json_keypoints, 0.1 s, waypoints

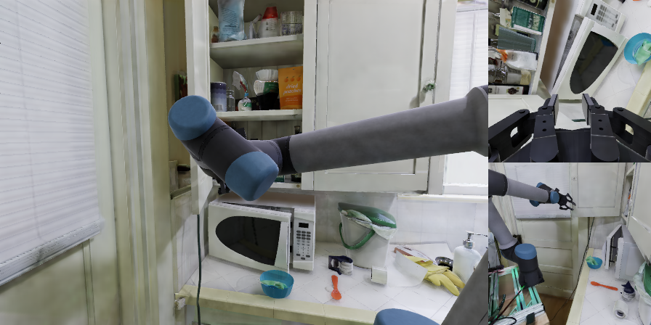R 405 133 432, 66 -56 -50, -54 12 -84, 30. Camera -155 427 539, 84 -53 -10, -53 -85 0
{"arm": {"points": [326.6, 201.1, 492.4, 418.7, 130.4, 453.2, 392.0, 136.3, 411.5]}}

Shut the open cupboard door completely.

{"arm": {"points": [316.3, 273.3, 484.3, 401.8, 196.6, 441.5, 381.7, 213.9, 399.3]}}
